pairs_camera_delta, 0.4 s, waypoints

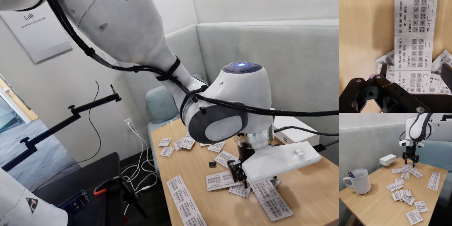R 251 189 489, 35 80 49, -93 36 8, 78. Camera 503, -37 -79 -49

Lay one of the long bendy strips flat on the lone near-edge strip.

position x=+3 y=+2 z=+7 rotation rx=+0.0 ry=-0.4 rz=-0.5 grip=-1
